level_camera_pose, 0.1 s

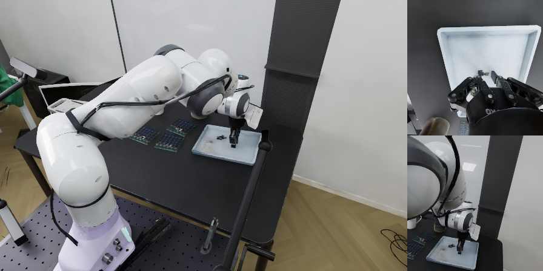R 135 846 982, -1 100 -1, -35 -1 -94, 34. Camera 862, -1 63 78, 100 1 0
R534712496499600499465499406034

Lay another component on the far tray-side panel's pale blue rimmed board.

R534712496500600499462499407035
